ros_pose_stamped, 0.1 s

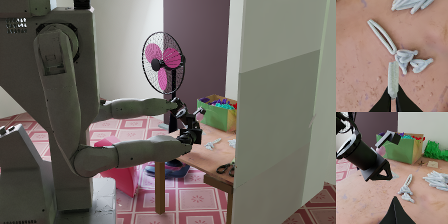R 576 41 157, 40 91 -9, 91 -40 0, 0. L 634 212 71, 62 5 -78, 8 -100 0, 6. Base. Camera 230 -1640 879, 12 93 -34, 99 -13 0
right_pose: {position: {x: 0.5763, y: 0.0406, z: 0.1573}, orientation: {x: -0.618, y: -0.403, z: -0.566, w: 0.368}}
right_gripper: {position: 0.0000}
left_pose: {position: {x: 0.6344, y: 0.2120, z: 0.0708}, orientation: {x: -0.943, y: -0.036, z: -0.331, w: 0.014}}
left_gripper: {position: 0.0055}
base: {forward: 0.0000, left: 0.0000, turn_left: 0.000}

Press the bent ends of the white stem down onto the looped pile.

right_pose: {position: {x: 0.5763, y: 0.0405, z: 0.1573}, orientation: {x: -0.618, y: -0.403, z: -0.566, w: 0.367}}
left_pose: {position: {x: 0.6424, y: 0.2199, z: 0.0682}, orientation: {x: -0.942, y: -0.098, z: -0.318, w: 0.031}}
left_gripper: {position: 0.0000}
base: {forward: -0.0001, left: 0.0000, turn_left: 0.001}
